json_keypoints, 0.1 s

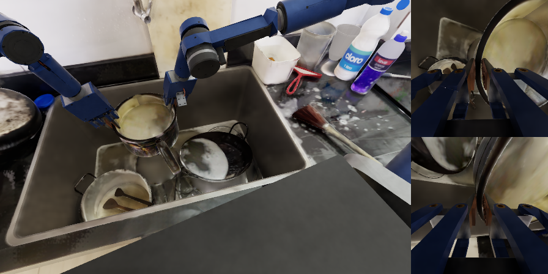R 529 -100 4, 35 18 -92, -7 98 17, 9. L 513 107 8, 18 -15 -97, 10 -98 17, 10. Base. Head -21 55. Camera 17 -23 513, 54 -21 -81, -38 -92 -1
{"right": {"points": [487.1, -121.8, 114.4, 530.0, -114.5, 1.6, 528.0, -85.6, 6.5]}, "left": {"points": [491.1, 125.3, 124.5, 514.7, 92.9, 10.4, 511.7, 121.9, 5.4]}, "base": [0.0, 0.0, 0.000], "head": [-0.366, 0.961]}

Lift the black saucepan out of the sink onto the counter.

{"right": {"points": [485.0, -129.0, 123.3, 527.2, -117.0, 11.2, 525.8, -97.3, 14.5]}, "left": {"points": [487.4, 118.1, 133.1, 510.9, 90.5, 18.3, 508.9, 110.1, 14.9]}, "base": [0.0, -0.1, 0.000]}
